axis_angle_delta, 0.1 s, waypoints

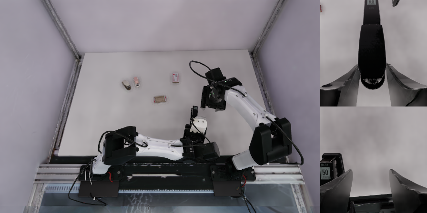R 284 -220 131, 34 -2 -94, -13 -99 -2, 52. L 177 -132 109, 92 -14 -37, -15 -99 -1, 38. Camera -167 -6 957, 49 3 -87, 0 -100 -3

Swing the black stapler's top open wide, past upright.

right position: -3.0 2.5 -0.5; rotation: -0.42 -0.88 -0.23 2.6; gripper: 5.5
left position: 0.0 -1.0 -3.0; rotation: -0.17 -0.53 0.83 7.1; gripper: 0.0
